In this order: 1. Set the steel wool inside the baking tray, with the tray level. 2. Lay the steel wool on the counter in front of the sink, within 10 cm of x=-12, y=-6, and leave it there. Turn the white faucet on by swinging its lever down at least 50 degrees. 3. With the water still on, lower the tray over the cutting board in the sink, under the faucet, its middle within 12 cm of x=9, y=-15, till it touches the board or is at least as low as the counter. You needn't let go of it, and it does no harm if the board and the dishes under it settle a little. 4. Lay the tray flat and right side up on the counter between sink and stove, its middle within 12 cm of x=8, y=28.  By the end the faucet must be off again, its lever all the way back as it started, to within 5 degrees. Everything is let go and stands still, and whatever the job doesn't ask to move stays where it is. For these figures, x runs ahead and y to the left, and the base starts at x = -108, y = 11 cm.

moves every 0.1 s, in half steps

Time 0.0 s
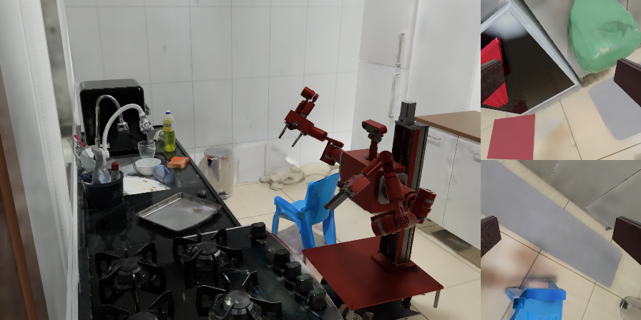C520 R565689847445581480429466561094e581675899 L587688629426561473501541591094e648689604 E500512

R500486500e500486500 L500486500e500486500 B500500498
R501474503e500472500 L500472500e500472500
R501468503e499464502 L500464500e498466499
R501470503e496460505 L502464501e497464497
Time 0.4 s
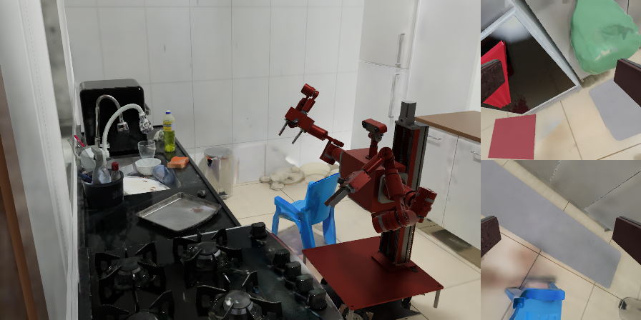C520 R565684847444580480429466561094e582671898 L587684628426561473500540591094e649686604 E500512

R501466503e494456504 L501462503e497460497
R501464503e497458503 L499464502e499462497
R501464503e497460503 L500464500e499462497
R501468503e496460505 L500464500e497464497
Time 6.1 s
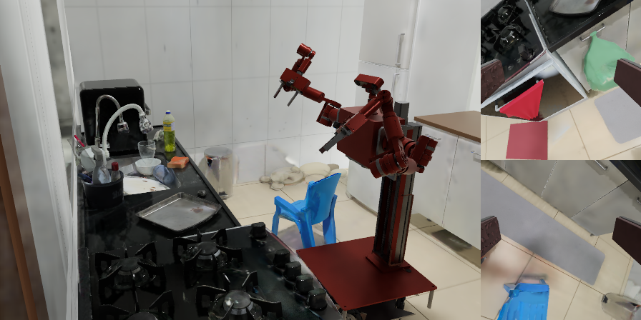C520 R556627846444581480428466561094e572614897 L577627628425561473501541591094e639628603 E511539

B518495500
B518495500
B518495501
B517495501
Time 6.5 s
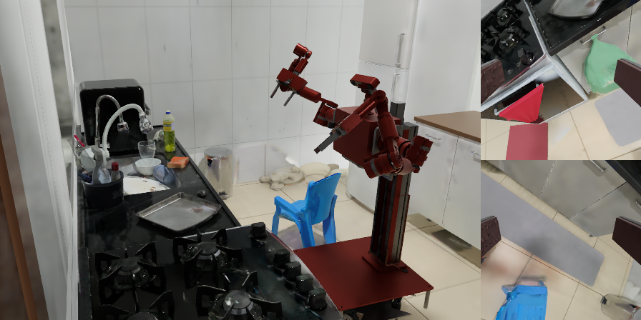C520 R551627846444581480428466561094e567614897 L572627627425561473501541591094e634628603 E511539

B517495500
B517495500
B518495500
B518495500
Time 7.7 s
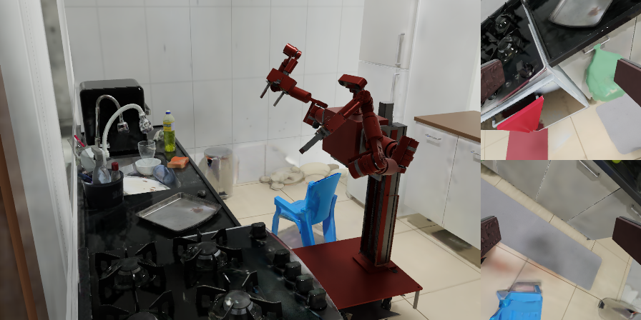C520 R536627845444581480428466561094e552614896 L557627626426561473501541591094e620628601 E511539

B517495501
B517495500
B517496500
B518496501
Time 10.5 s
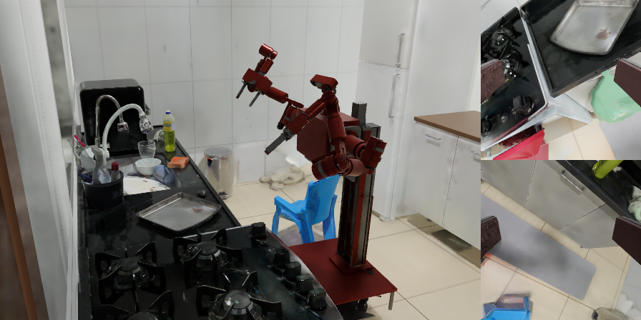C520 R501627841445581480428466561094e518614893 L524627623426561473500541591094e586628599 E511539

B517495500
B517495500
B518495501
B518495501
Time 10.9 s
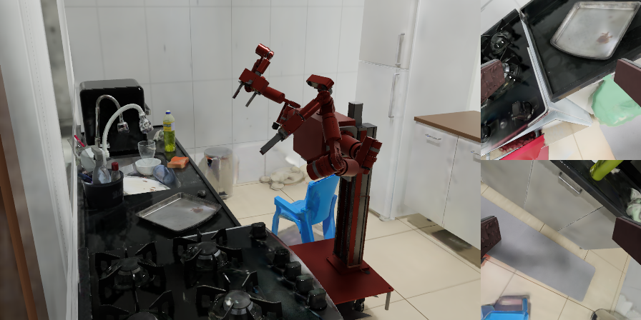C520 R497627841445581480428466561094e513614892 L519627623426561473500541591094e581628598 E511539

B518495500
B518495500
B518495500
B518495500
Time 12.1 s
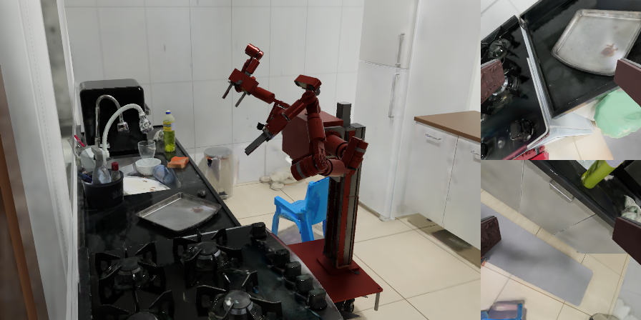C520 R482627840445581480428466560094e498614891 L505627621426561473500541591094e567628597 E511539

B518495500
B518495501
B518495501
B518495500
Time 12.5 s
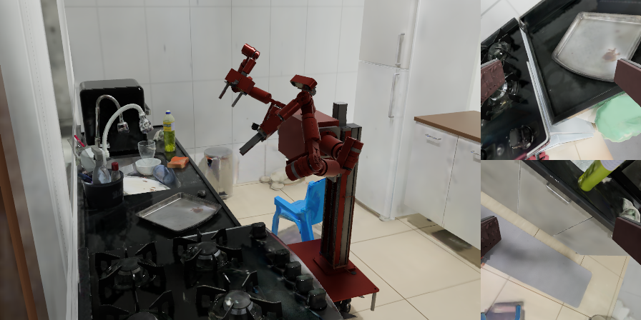C520 R477627839445581480428466560094e493614890 L500627621426561473500541591094e562628596 E511539

B518495500
B518495500
B518495501
B518495501
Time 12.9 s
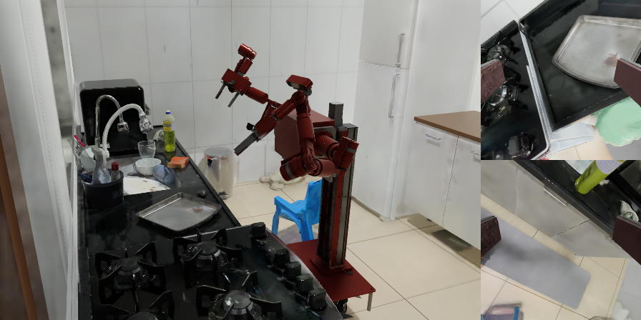C520 R472627839445581480428466560094e488614890 L495627620426561473500541591094e557628596 E511539

B518495500
B517495500
B517495501
B517495500
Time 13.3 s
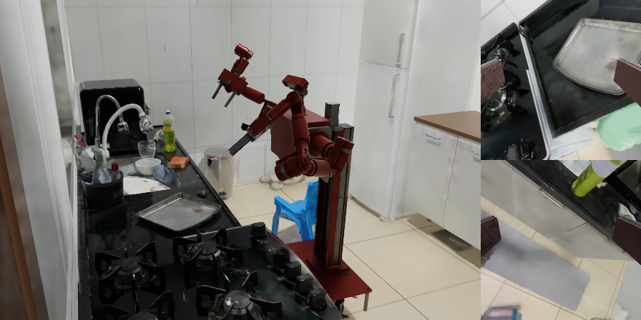C520 R467627838445581480428466560094e483614889 L490627620426561473500541591094e553628596 E511539

B518495500
B518495501
B518495501
B518495500
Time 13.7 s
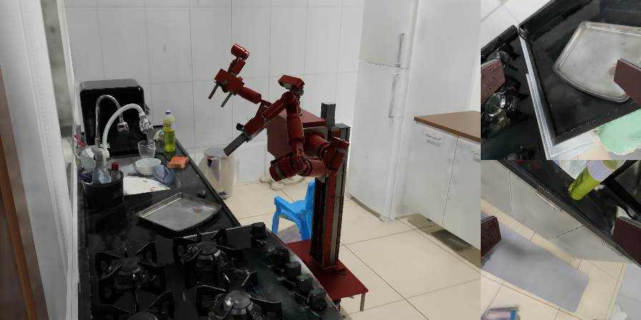C520 R462627838445581480428466560094e478614889 L485627620426561473500541591094e548628595 E511539

B518495500
B518495500
B518495500
B518496500
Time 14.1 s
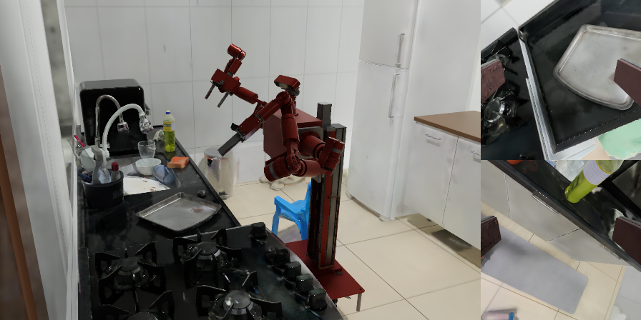C520 R457627837445581480428466560094e473614888 L480627619426561473500541591094e543628595 E511539

B518496501
B518495501
B517495500
B517495500
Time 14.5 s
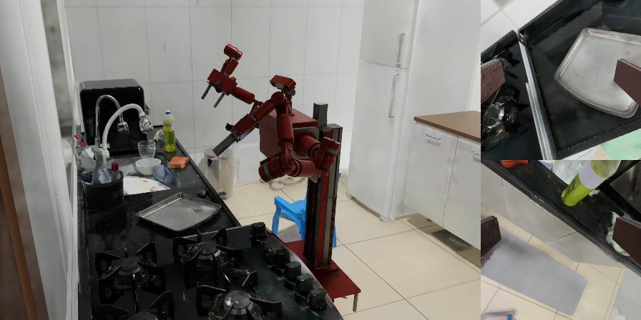C520 R452627837445581480428466560094e468614888 L476627619426561472500541591094e538628594 E511539

B517495500
B518495501
B518495501
B518495500
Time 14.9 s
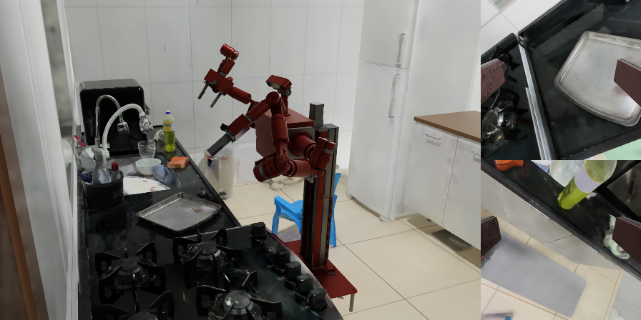C520 R447627836445581480428466560094e463614887 L471627618426561472500541591094e534628594 E511539

B518495500
B518495500
B518495500
B518495501
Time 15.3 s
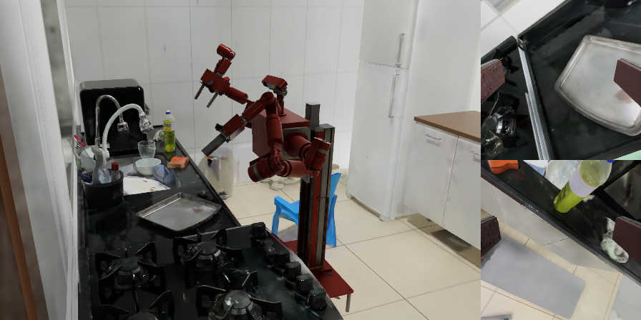C520 R442627836445581480428466560094e458614887 L466627618426561472500541591094e529628593 E511539

B518495501
B518495500
B518495500
B517495501
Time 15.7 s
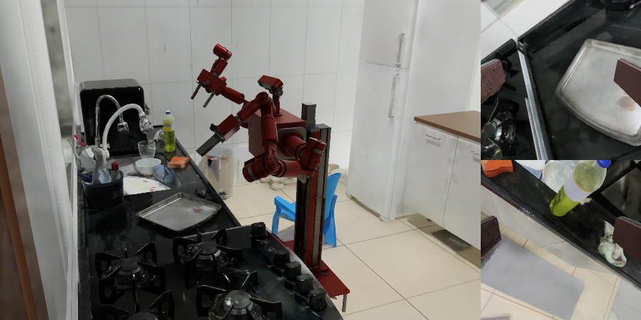C520 R438627835445581480428466560094e454614886 L462627617426561472500541591094e525628593 E511539

B517495500
B517495500
B518495500
B518495501
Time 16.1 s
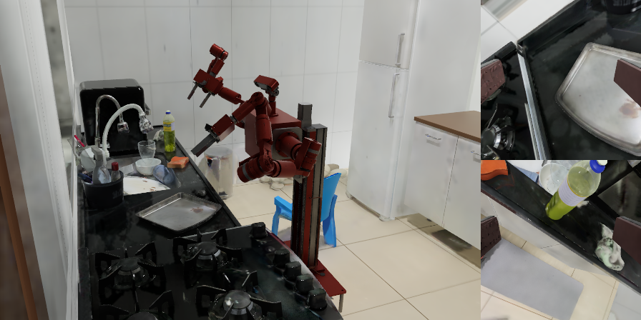C520 R433627835445581479428466560094e448614886 L457627617426561472500541591094e519628593 E511539

B518495501
B518495500
B518495500
B518495500
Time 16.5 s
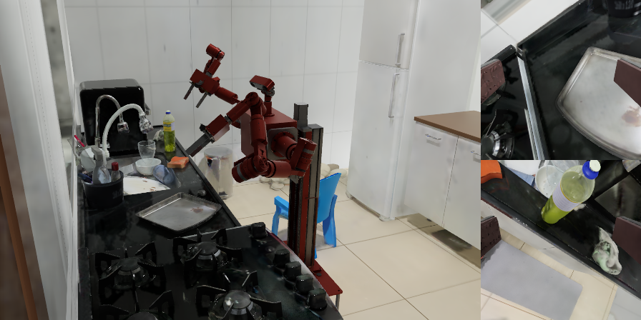C520 R428627834445581479428466560094e443614885 L452627616426561472500541591094e515628592 E511539

B518495500
B513497500
B508498500
hold
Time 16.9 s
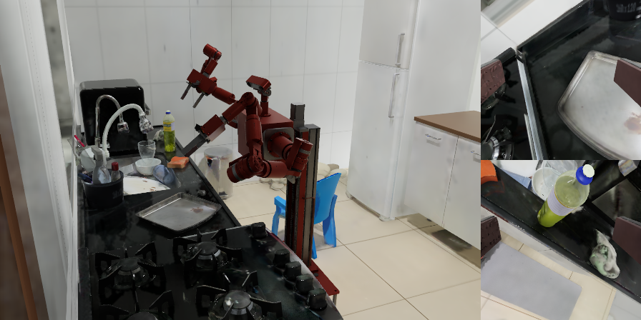C520 R424627834445581479428466560094e440614885 L448627616426561472500541591094e511628592 E511539

hold
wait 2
L497504510499502497500e498496503
L488520537499508490500e492488509
L479544569500516479500e485478517
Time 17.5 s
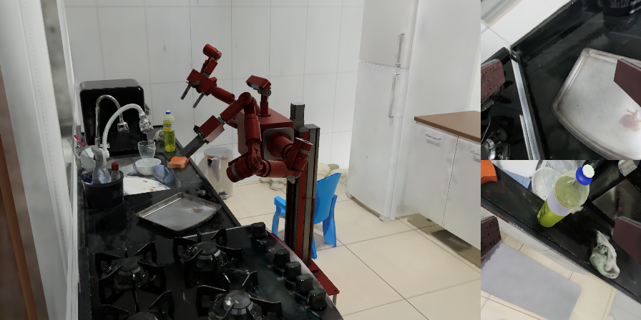C520 R424627834445581479428466560094e440614885 L446631621429565475506541591094e510626593 E511539

L476566597501520470500e480468526
L483588613503520463500e477458535
L497604621506518455500e475454543
L514614619509512449500e474450549
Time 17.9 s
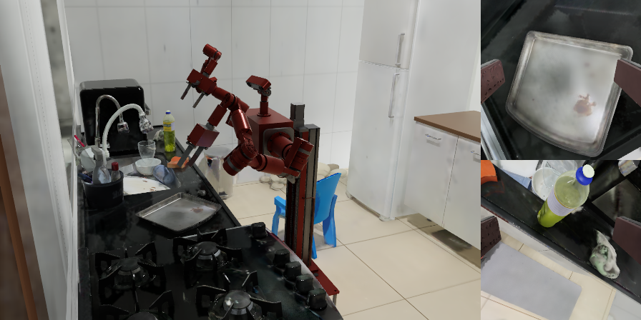C520 R424627834445581479428466560094e440614885 L444651645449585487529532590094e505618601 E511539

L531616610511504449500e476450553
L540610598513496450500e478452554
L544600583513488454500e479454555
L543584569511480460500e485458554
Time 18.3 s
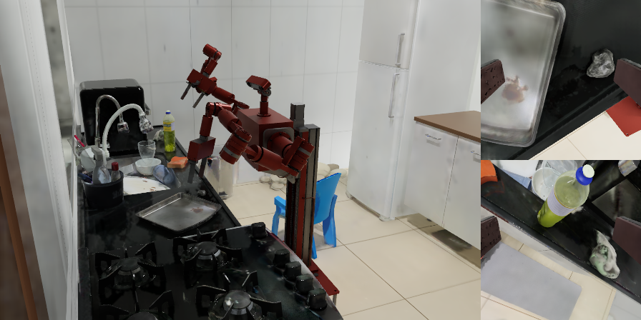C520 R424627834445581479428466560094e440614885 L453674665483598494532511594094e500609612 E511539

L535566555512476468500e487464550
L524550542510476476500e490472541
L515534530506480482500e493480533
L508518518503488490500e495488520
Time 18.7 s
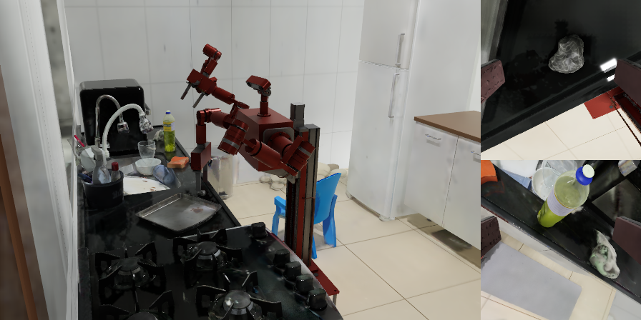C520 R424627834445581479428466560094e440614885 L458684672499600499519501598094e498603620 E511539

L503506506e499494506
hold
hold
hold
hold
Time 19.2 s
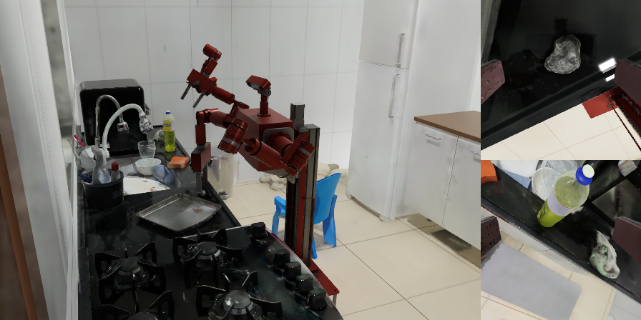C520 R424627834445581479428466560094e440614885 L458684673501600500517500599094e498603621 E511539

L500526504500500500470
L499554509500500500470
L501550505501500498485
L501538503
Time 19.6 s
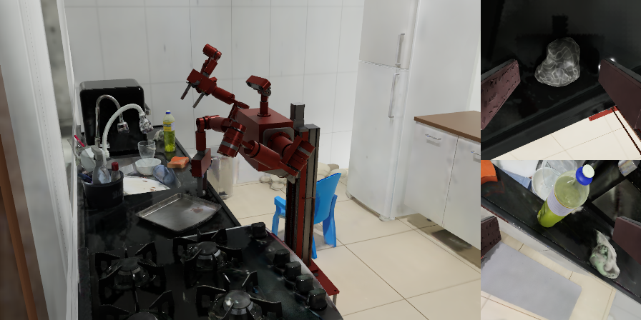C520 R424627834445581479428466560094e440614885 L458693675501600500517500599067e496606621 E511539

L500518500500500500460
L500504500500500500460
L500500500500500500465
L500500500500500500482
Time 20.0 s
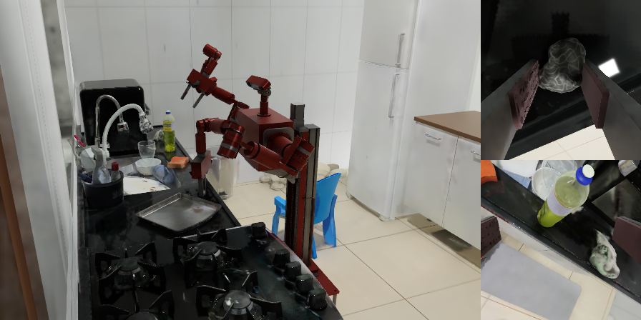C520 R424627834445581479428466560094e440614885 L458694675501600500517500599033e495607620 E511539

L500498500500500500483
L500498500500500500483
L500500500500500500483
L500478500
L500454500
L500448500
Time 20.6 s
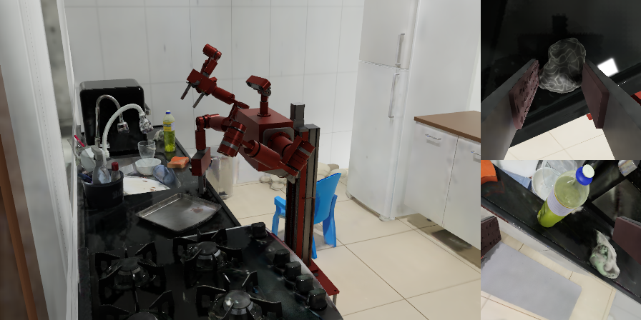C520 R424627834445581479428466560094e440614885 L458689675501600500516500599033e497605621 E511539

L500452500
L500472500
L500492500
hold
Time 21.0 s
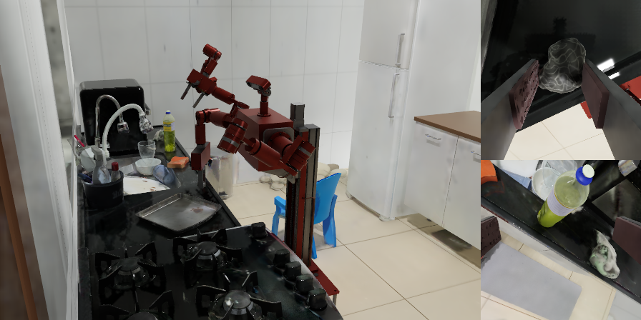C520 R424627834445581479428466560094e440614885 L458684674501600500516500599033e498603620 E511539

hold
L489494463500502500490
L477490424500504500490
L470488397500504500490
L465488385500504500490
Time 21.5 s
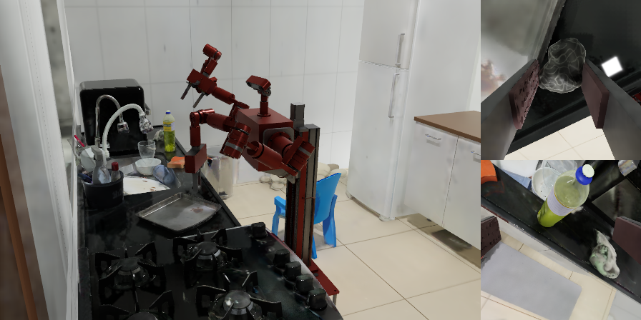C520 R424627834445581479428466560094e440614885 L453682658501600500520500598033e501606613 E511539

L464494379500504500490
L464500379500504500490
L466508383500504500490
L467512386
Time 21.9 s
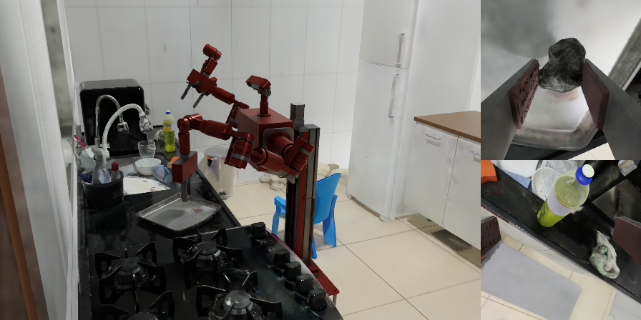C520 R424627834445581479428466560094e440614885 L446682636500600500524500597033e504611605 E511539

L477536417500502500490
L486558448
L494550478
L499536495
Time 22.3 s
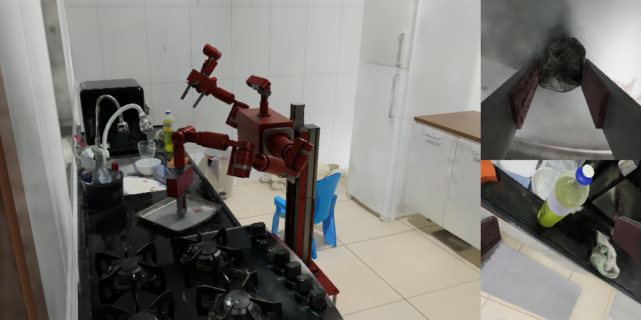C520 R424627834445581479428466560094e440614885 L442692623501600500525500597033e505618601 E511539

L500518500500500500526
L500504500500500500526
L500500500500500500515
hold
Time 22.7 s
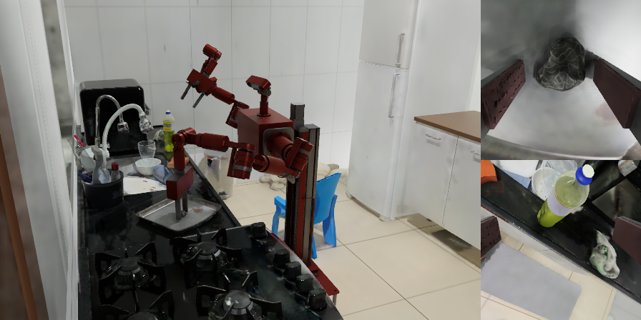C520 R424627834445581479428466560094e440614885 L442693623501600500525500597058e505618601 E511539

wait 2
L500476500
L500454500
L500448500
L500452500
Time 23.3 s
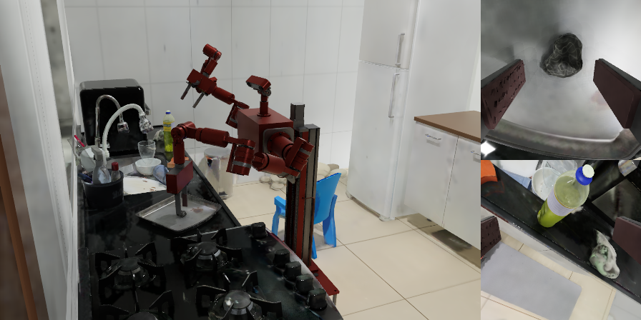C520 R424627834445581479428466560094e440614885 L442686623501600500525500597058e505615602 E511539

L500472500
L499492502
hold
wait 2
L497528505
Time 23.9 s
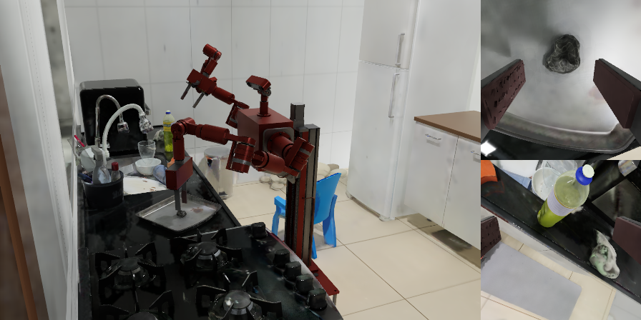C520 R424627834445581479428466560094e440614885 L442684623500600500525500597058e505614603 E511539

L494556510
L499554506
L499540502
L500520500500500500460
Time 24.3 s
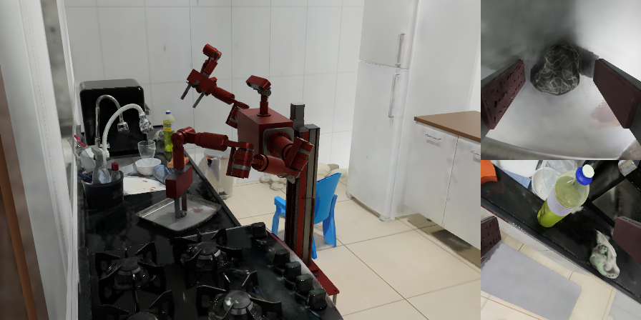C520 R424627834445581479428466560094e440614885 L441693625500600500526500597050e504618602 E511539

L500504500500500500460
L500500500500500500473
L500498500500500500484
L500498500500500500484
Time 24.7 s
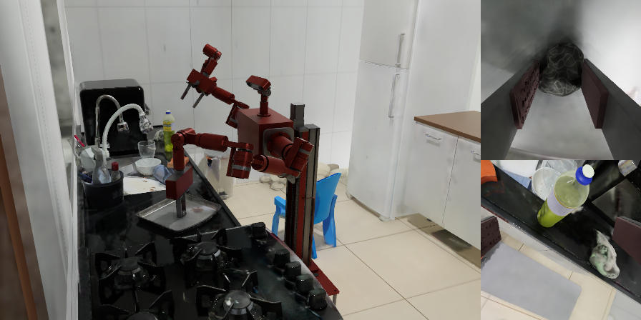C520 R424627834445581479428466560094e440614885 L441694625500600500526500597032e504619601 E511539

L500500500500500500484
L500478500
L500454500
L500448500
L500450500
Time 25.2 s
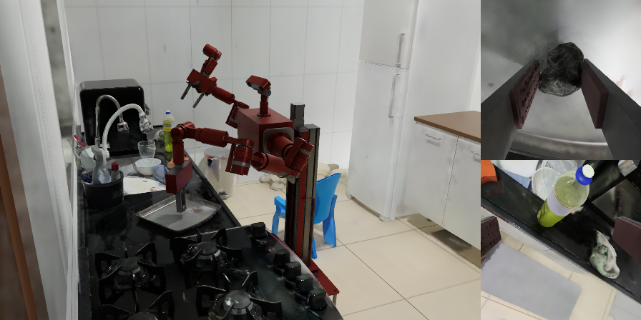C520 R424627834445581479428466560094e440614885 L442686624501600500525500597032e504615603 E511539

L500472500
L499492502
hold
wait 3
R501498463494514503495 L503496534
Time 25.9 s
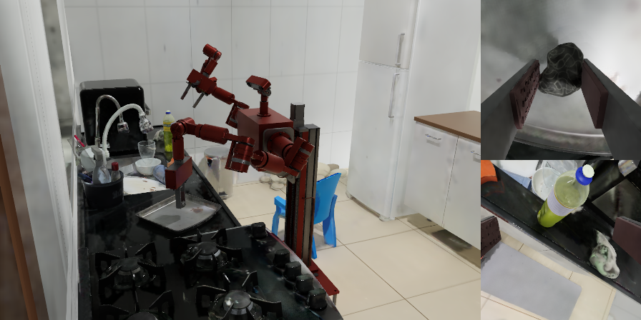C520 R424627833444581480429467563093e439612883 L442684625500600500525500597032e504613604 E511539

R502498429486528504495 L506494569501504503490
R503498400483538506491e494432434 L508492597502508504490
R504498382479546509492e500416412 L510490610502508504490
R504498377481546510489 L512490615500508504490
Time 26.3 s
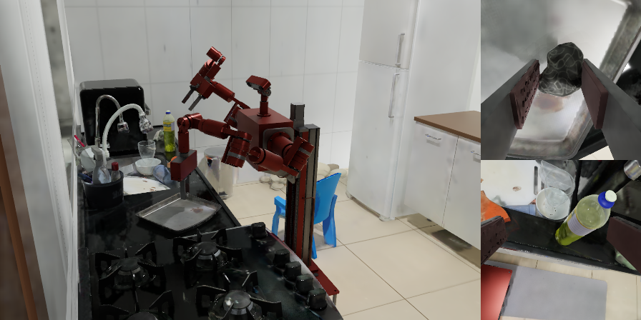C520 R424627811436576487455476586082e438599867 L444683646498600501529500596032e501610610 E511539

R505498376481546510491 L510492614500508504490
R502500374480544511489 L507494615502510504490
R496502375480542511491e523444365 L504496616502508504490
R484510377480538511489e525464378 L502498617500508504490
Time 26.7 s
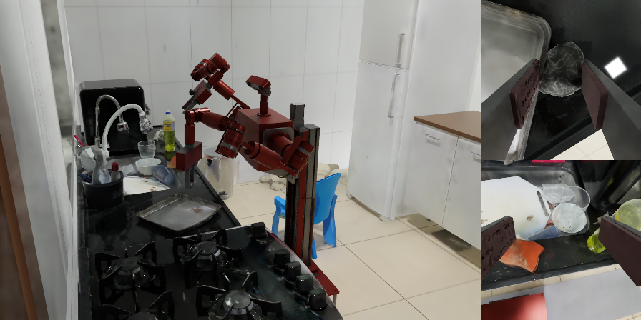C520 R424627788429571497484488598070e439588841 L445682667496600502533499594032e496606619 E511539

R474516381480532514492 L499500617500508504490
R460528386483522518490 L496504618502506504490
R447536393486516520492 L494506617502506504490
R436542407490506522491 L494510610501508503490
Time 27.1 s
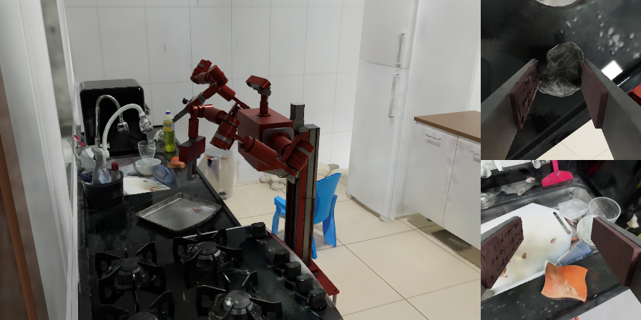C520 R416632764421561502504501600056e441588818 L444682692493600503538500592032e490604637 E511539

R425548415491498523493 L493514607501508503490
R415552427493492524493 L494536573
R410556436497486526495 L497556540
R406560443498482527494 L498548515
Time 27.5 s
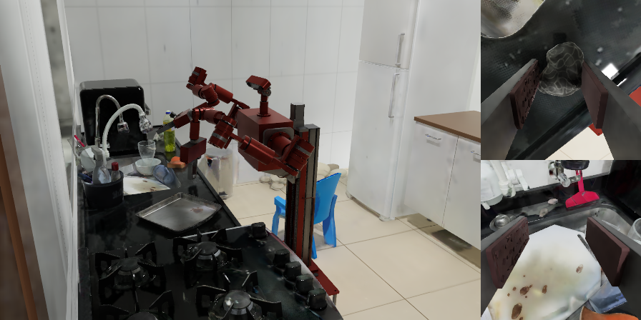C520 R398643747411546495498507600047e436597810 L442689709491599505541500591032e487607650 E511539

R406560447501478526495 L497532505
R405560449503478527494 L498516499500500500526
R404560451501478526500e459574504 L500504500500500500526
R401554452501480526495e461576507 L500500500500500500514
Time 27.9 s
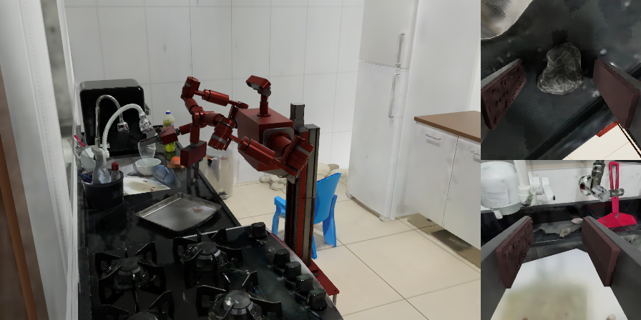C520 R378655735406527479480505598040e427610810 L442693709491600504542500591057e486609650 E511539

R395550453501480526500
R398532457501484519495 L500476500
R398514464500490512500 L503454499
R416504470500494507500 L503448499
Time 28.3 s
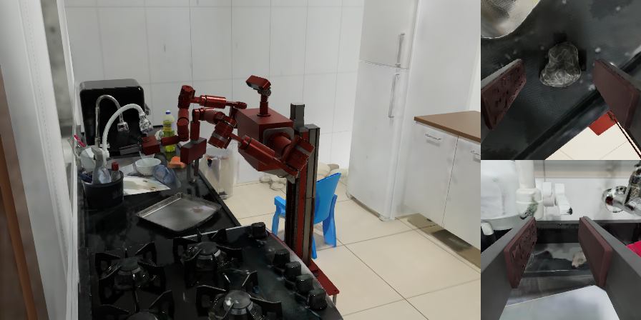C520 R353662725406512468468501595034e422622811 L443688709491600504541500591057e486607650 E511539

R434506478 L503452499
R465502489 L500472500
R493500496 L500492500
hold
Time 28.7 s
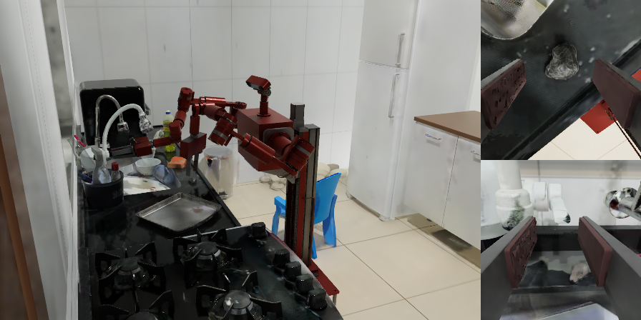C520 R346662724406512469468500595034e422625810 L442683709491599504541500591057e488605649 E511539

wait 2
R480498498 L507492472504490500500
R459496495 L515488442509480501500
R458498492 L522480414513470501494
R466500492 L525476397515464502494
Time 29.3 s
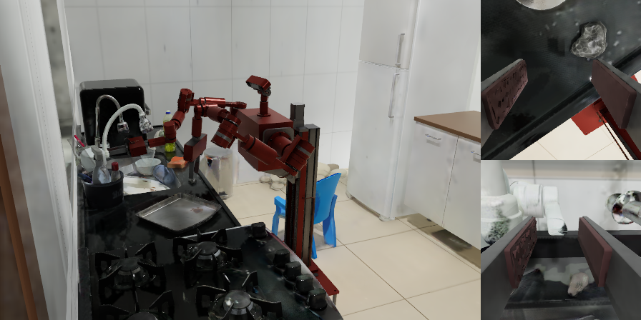C520 R339662723406512468468500595034e422626810 L447680696490599510525493597054e493603633 E511539

R473500491 L527476391517462503493
R477500491 L528476392517462503495
R490500494500500500480 L528480389518462501494
R498500499500500500480 L528482389518462501495
